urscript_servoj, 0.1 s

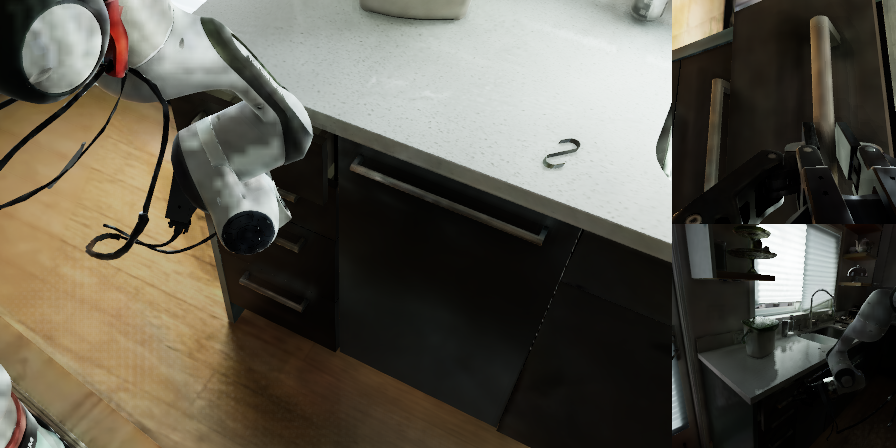R joints 2 26 -2 -135 123 127 -53, 579 137 -74, 61 67 -42, 51 8 86, 15. Camera -10 -518 783, 50 38 -78, 60 -80 0
servoj([0.0368, 0.4461, -0.0358, -2.3494, 2.1539, 2.2082, -0.9317])
rq_move(209)

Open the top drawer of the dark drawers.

servoj([0.0159, 0.3571, -0.0484, -2.5350, 2.1724, 2.1444, -1.0269])
rq_move(255)
